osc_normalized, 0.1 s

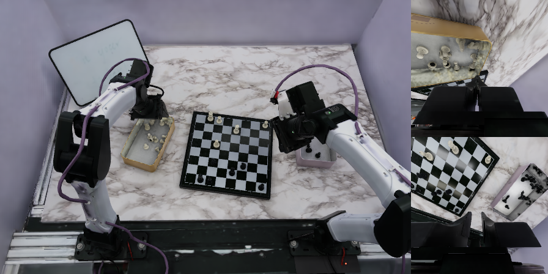R 252 -201 138, 38 18 -91, 44 -90 0, 28. L 401 169 71, 27 -13 -95, 96 -9 28, 0. Camera -169 45 953, 48 -1 -88, -2 -100 1

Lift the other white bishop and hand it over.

[0.000, 0.000, 0.000, 0.000, 0.000, 0.000, 0.39, 0.002, -0.002, 0.001, 0.000, 0.000, 0.000, 1.00]
